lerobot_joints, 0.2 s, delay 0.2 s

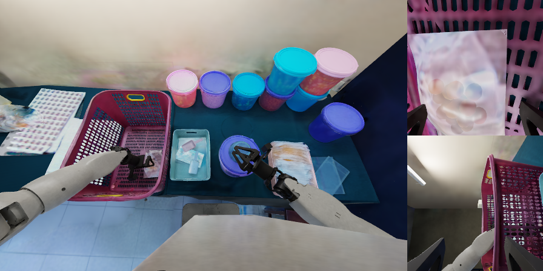R joints 22 -52 29 126 -117 -5 12, 358 -69 352, 64 77 -1, 0 0 -100, 59. L joints 21 64 -67 -79 -87 -44 -3, 387 410 26, -2 -35 -94, -1 94 -35, 90. Torso joints -94. Base. Head 0 63. Camera 160 59 893, 44 0 -90, 0 -100 0
{"right_j1.pos": 21.9, "right_j2.pos": -51.6, "right_j3.pos": 28.6, "right_j4.pos": 126.1, "right_j5.pos": -116.7, "right_j6.pos": -4.7, "right_j7.pos": 11.9, "right_grip.pos": 66, "left_j1.pos": 21.4, "left_j2.pos": 64.5, "left_j3.pos": -66.7, "left_j4.pos": -79.2, "left_j5.pos": -87.0, "left_j6.pos": -44.3, "left_j7.pos": -2.6, "left_grip.pos": 100, "t1.pos": -94.4, "forward.pos": 0.0, "left.pos": 0.0, "turn_left.pos": 0.0, "pan.pos": 0.0, "tilt.pos": 63.2}

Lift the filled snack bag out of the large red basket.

{"right_j1.pos": 21.9, "right_j2.pos": -51.6, "right_j3.pos": 28.6, "right_j4.pos": 126.1, "right_j5.pos": -116.7, "right_j6.pos": -4.7, "right_j7.pos": 11.9, "right_grip.pos": 66, "left_j1.pos": 21.6, "left_j2.pos": 62.9, "left_j3.pos": -66.1, "left_j4.pos": -81.5, "left_j5.pos": -84.5, "left_j6.pos": -43.8, "left_j7.pos": 1.6, "left_grip.pos": 100, "t1.pos": -94.4, "forward.pos": 0.0, "left.pos": 0.0, "turn_left.pos": 0.0, "pan.pos": 0.0, "tilt.pos": 63.2}
